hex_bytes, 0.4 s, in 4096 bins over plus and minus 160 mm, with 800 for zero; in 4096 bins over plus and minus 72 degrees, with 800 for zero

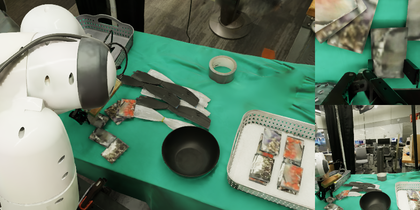R -224 967 603, 6 100 1, -52 4 -85, 47. Camera 961, 0 83 56, 100 0 0

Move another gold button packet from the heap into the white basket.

8038037F58008008009AA
